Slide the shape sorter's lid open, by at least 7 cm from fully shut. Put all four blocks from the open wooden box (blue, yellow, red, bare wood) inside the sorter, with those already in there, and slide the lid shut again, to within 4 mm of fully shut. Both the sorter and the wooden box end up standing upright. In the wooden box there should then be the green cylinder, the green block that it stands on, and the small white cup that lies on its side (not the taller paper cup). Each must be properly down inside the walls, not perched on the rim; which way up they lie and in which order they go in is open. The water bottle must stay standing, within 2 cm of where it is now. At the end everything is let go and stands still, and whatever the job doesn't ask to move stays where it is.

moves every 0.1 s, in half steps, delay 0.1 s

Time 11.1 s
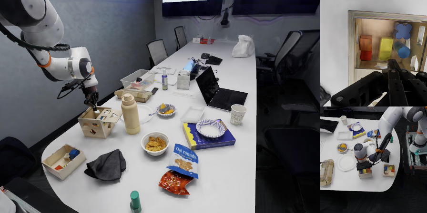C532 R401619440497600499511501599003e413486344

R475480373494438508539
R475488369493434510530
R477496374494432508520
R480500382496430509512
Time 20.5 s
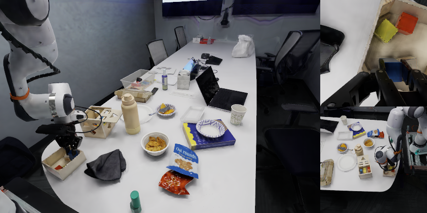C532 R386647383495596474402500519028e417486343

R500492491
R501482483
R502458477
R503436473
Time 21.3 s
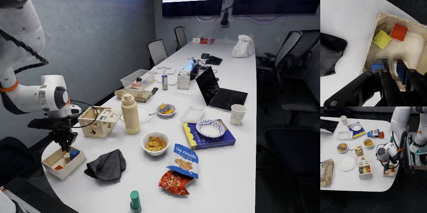C532 R386630381494597476403500524005e414475330

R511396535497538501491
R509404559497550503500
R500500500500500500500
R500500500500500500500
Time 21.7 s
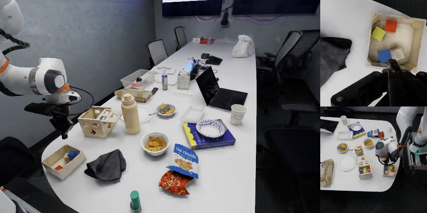C532 R388619385492597478408501538000e410470322

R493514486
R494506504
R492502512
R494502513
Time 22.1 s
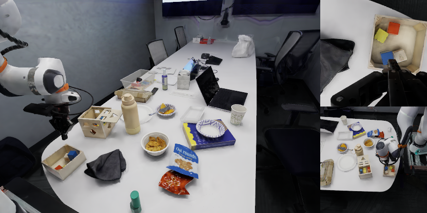C532 R388620382494597476407503536000e410470321

R492504512505498504540
R492506514507494503540
R491512511510486502540
R489516506513480501530
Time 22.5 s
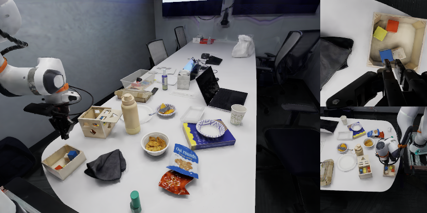C532 R387621384493598480406501535026e410470321

R489520504515476500521
R490524502515472500512
R492528503515472500500
R494530504515472500500
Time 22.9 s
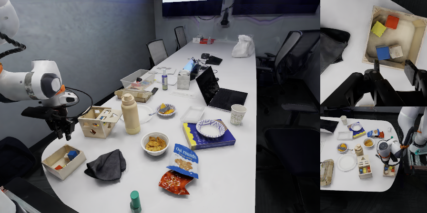C532 R386623384496599486403499526042e409470322

R496548505511476500500
R498564504508482501500
R498574504504488502500
R497576503
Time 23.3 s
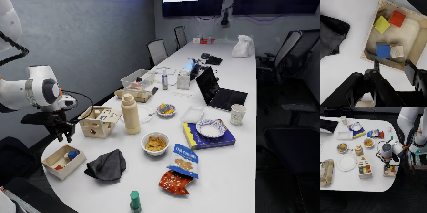C532 R386630384498600492401499515042e410472326

R494570504
R494552508
R495544511
R497538512
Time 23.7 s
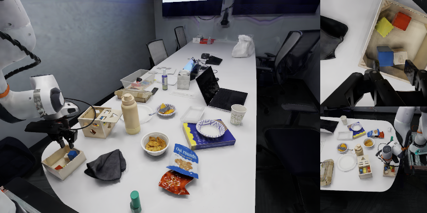C532 R386636383497600491401498515042e412476331

R497536512
R498536510
R498532510
R499532508
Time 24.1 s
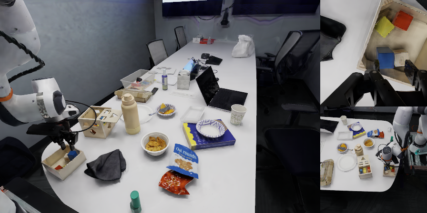C532 R386639383497600492401498515042e412478334

R500534509
R500528509
R500524509
R500520509
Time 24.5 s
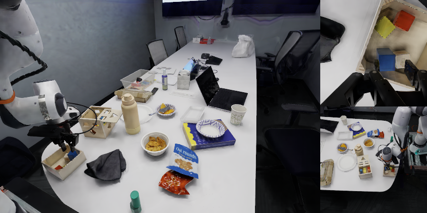C532 R386641383497600491401498515042e412479336

R500516509
R500516509
R499514508
R499512506
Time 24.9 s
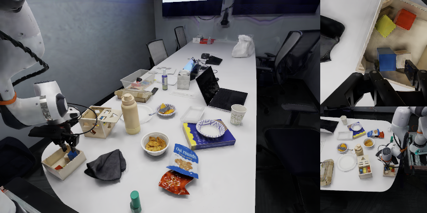C532 R386643384497600491401498515042e412480338

R499506502
hold
hold
hold
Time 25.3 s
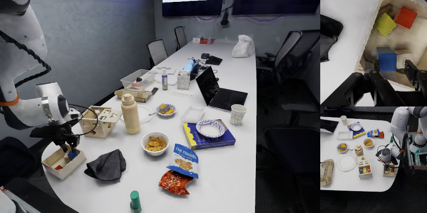C532 R385644384497600491401498514042e412481339

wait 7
R503498499501498498500
R507500499499496497500
R508508497499496497500
R507516494499496497500
R506520492
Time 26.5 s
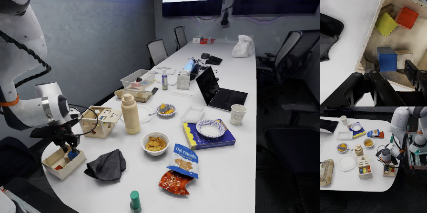C532 R386644384498600491401499513042e411481339

R500522489
R498520490
R497518492
R498514495
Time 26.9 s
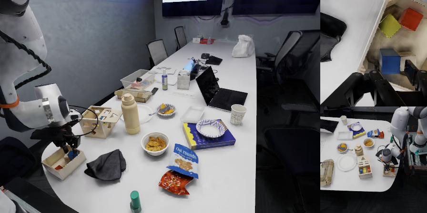C532 R387645383499600491401500512042e411482340

R498512495
R499512497
R498508499
R499504502500500500460
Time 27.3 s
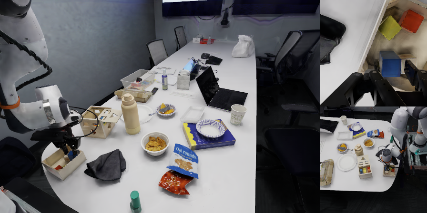C532 R386646382498600491401500512041e411482340

R498502504500498500460
R500500504501498498461
R500498504501500498471
R500500504500500500472
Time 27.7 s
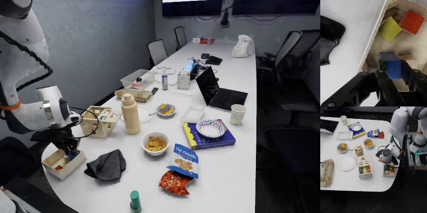C532 R386647382499600491401500512028e411483341

R501500503500500500472
R501500503500500500472
hold
hold
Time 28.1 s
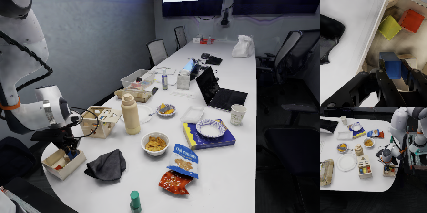C532 R386647383499600491401500512028e411482340

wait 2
R501488492
R502478486
R503448479
R502420475
R506386476498504499490
R513364475497504497490
R520364489498516495490
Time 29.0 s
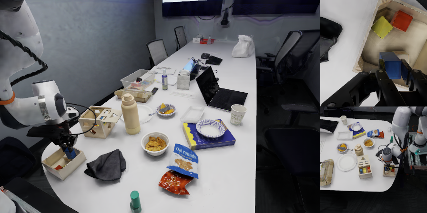C532 R384637384496600492401497515028e411477333

R524372500498526495490
R525388522496542494490
R522400540495554496490
R517416560496566498490
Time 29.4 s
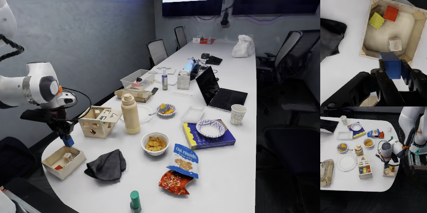C532 R387620389497600493406499533028e408469320

R510428572496574500490
R508442576495576502490
R507452578494578504490
R504462580494580504490
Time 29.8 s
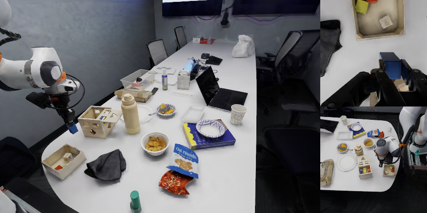C532 R389610402496600497425499566028e407468318

R499472581493580506490
R495478585492578508490
R494484587492578508490
R494488592493578506490
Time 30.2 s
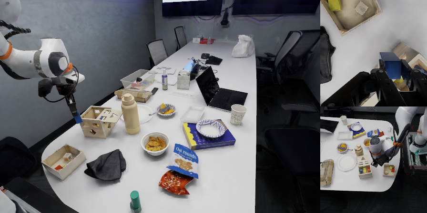C532 R390606415494600500457497590028e409470323

R494490596493578506490
R496496603491576505490
R499500611491574505490
R501512606492562503490
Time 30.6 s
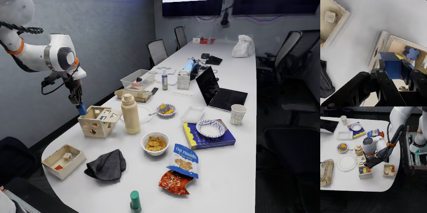C532 R391604431492600503496497600028e410475331

R503522597492552503490
R500530568493536501490
R498534543493524501490
R496524520493514501490
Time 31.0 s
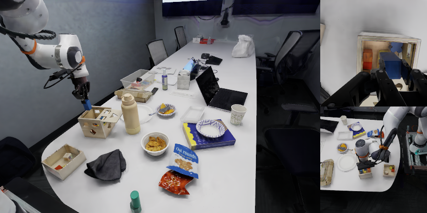C532 R392608444491600504519498598028e411481339

R495512506493508501490
R495502502496504500490
R495496498
R495496496
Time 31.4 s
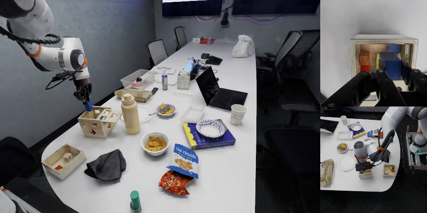C532 R391609445491600504522498598028e411483342

R496496494
R499496493
R498498495
R500498496
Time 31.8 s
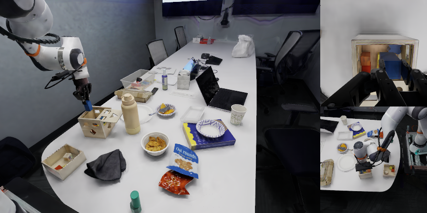C532 R391609445491600503522499598028e411483342

hold
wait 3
R496510498
R495522498
R494552499
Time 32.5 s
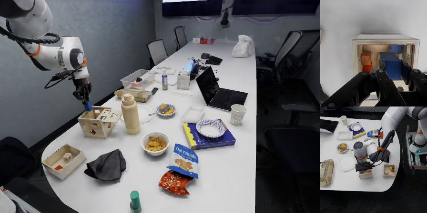C532 R391610444491600502522500598028e411485343

R495578502
R497598507
R497606512
R498582514
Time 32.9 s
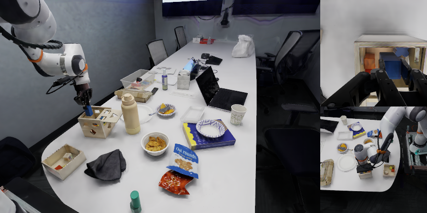C532 R391620443491600500522502598028e411488346

R497570516
R496558518
R496552518506500501490
R497544516
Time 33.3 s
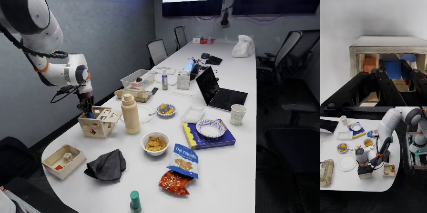C532 R390630442491600499521503598028e411493351

R498540514506500501490
R498534514506500501490
R498530514506500501490
R498528514506500501490
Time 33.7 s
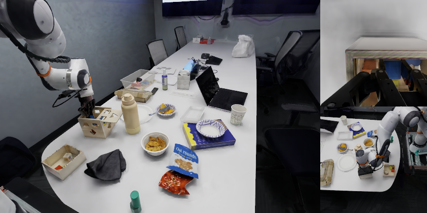C532 R390634442491600499521503598028e411496352

R498526514506500501490
R499528513506502501490
R499528513506502501490
R497524512506500501490
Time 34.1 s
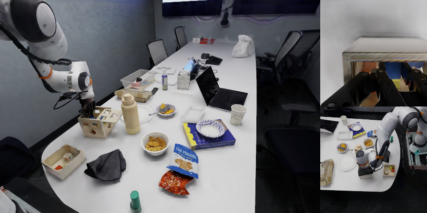C532 R391637442491600499522503598028e411497354

R497518512506500501490
R496512514506500501490
R498508514506500501490
R499506513506500501490
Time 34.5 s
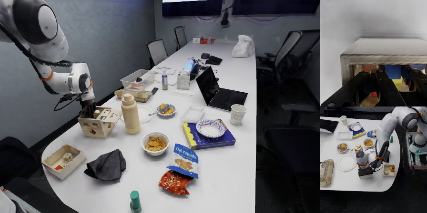C532 R390638442491600499522503598028e411498354

R499506513506500501490
R499508508
R500506504
R499504502
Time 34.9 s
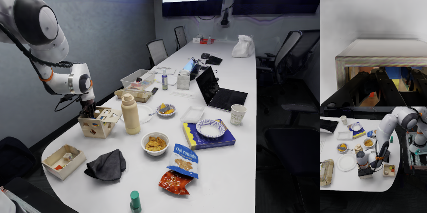C532 R390639444491600501522501598028e411499355

hold
hold
hold
hold
R501498498500500500514
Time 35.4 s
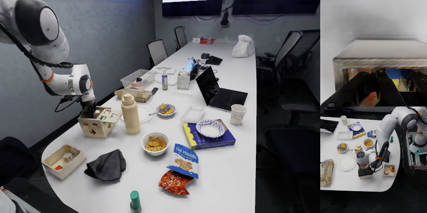C532 R390640444491600502522500598028e411499355

R501498498500500500507
R501498498500500500507
hold
hold
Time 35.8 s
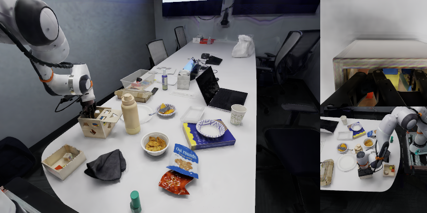C532 R390640444491600502522500598035e411499355

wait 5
R503486497
R506474496
R506442496
R506414492
R503394484
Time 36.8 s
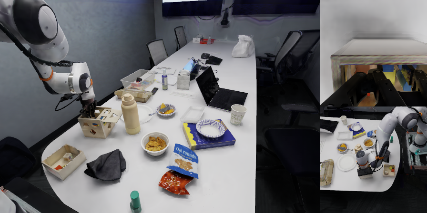C532 R391635446492600504522498598035e411496353

R500382476495496502500
R491394457494490504500
R484410438493484506500
R475438408492472508507
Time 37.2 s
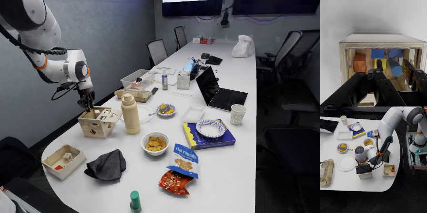C532 R392619446493600505520497598035e410488346

R472460387492464508507
R467482363490450509500
R463496348491442509500
R463508343493434510500
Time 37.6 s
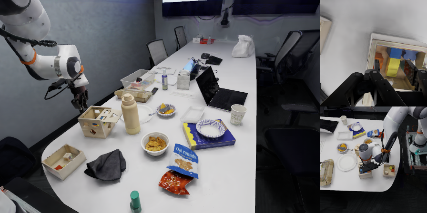C532 R388616430492600499499501600042e410481338

R464516346498430510500
R466524351498428510500
R468528356498426510500
R469532364500428511500
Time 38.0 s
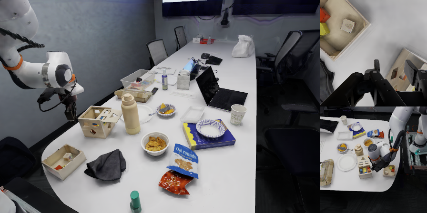C532 R383622409490599493464503593042e410476332

R470536371500428511500
R472538380500434511500
R474538390500440509500
R479536405501448507500
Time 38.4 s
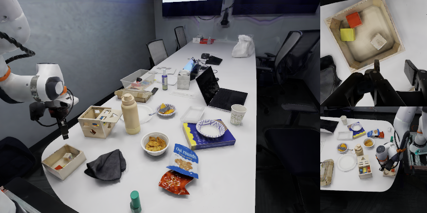C532 R378629390490599487436503576042e409474330

R483534416502454505500
R486536428502460505500
R485540436502464505500
R483550451502470505500
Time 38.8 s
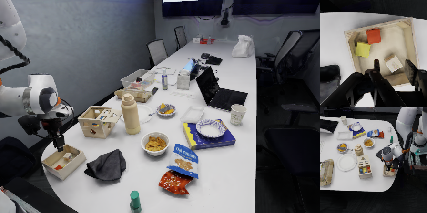C532 R376635376491599486421502562042e409475331

R484562462500474504500
R489570475500480504500
R492576488500488504500
R494566489501492503500
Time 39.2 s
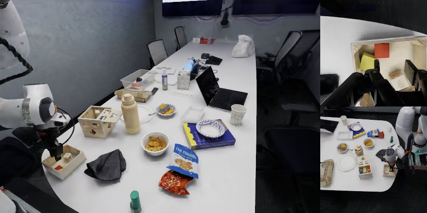C532 R375643371491598485417501555042e408478336

R497554488
R494536489
R496522489
R495512491
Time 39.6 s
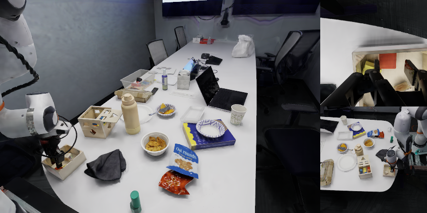C532 R375649368491598485415500553042e407482341

R498506490
R499504493
R501504498
hold
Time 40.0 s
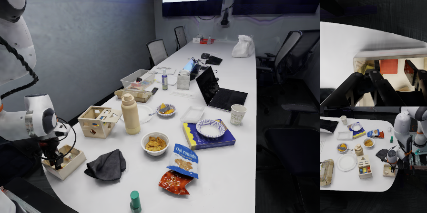C532 R375649366490598485415500553042e406483341

R501502503
R501502503
R499502502
R499502502
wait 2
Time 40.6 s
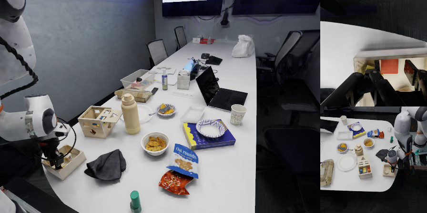C532 R375649367491598485415500553042e406483341

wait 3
R500508500
R498514499
R496520498
R496518498
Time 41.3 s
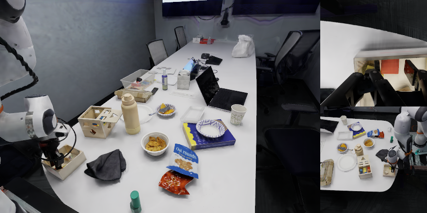C532 R375651366491599485415500553042e405484342

R496520500
R497520503
R497520503
R496516505
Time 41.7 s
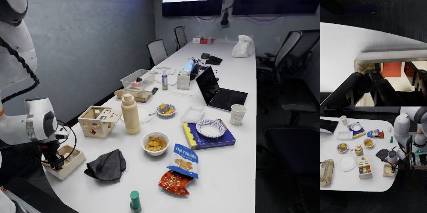C532 R375653365491599486415500553042e404485344

R496510505
R498506505
R498504505
R498504505
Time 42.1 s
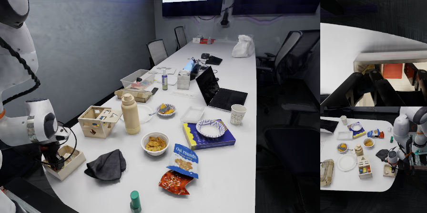C532 R374654366491598485415500553042e404486345

R498504505
R498504504
hold
hold
hold
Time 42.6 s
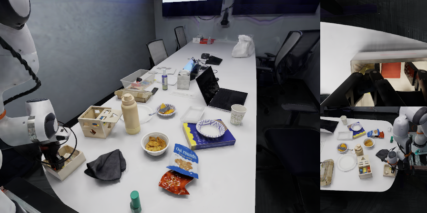C532 R374654366490598485415500553042e404487345

hold
hold
R500498500497500501460
R500498500497500501460
R501498498497500501461
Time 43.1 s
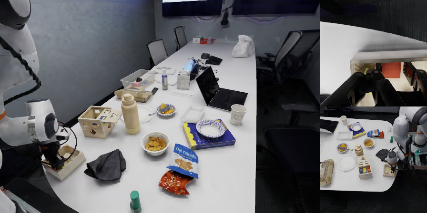C532 R374654366490598486415500553029e404487345

R501498498497500501471
R501498498497500501472
R501498498497500501472
hold
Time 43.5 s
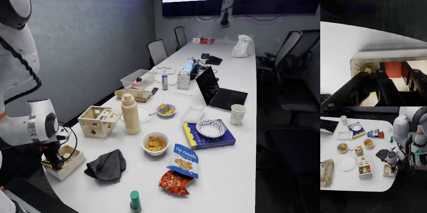C532 R374654366490598485416500554028e405487345

hold
hold
hold
R499490508
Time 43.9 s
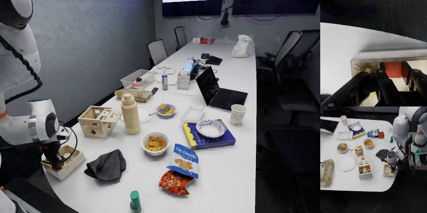C532 R374654366490598484416500554028e406487345

R499482517
R500456524
R502434529
R507402523
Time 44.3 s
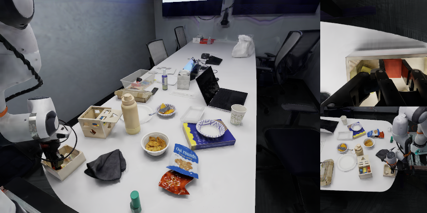C532 R373651369489598483415500553028e407484343

R510378513
R516374514503510497490
R522378514502516495490
R531390538502530495490
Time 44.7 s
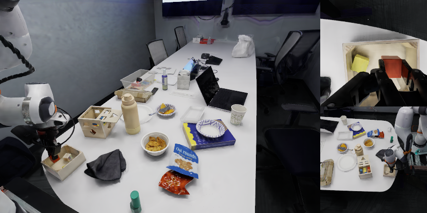C532 R372636374487598484418499557028e410476332

R534396561502540495490
R535408592502552496490
R533418613501562498490
R529432627501572498490
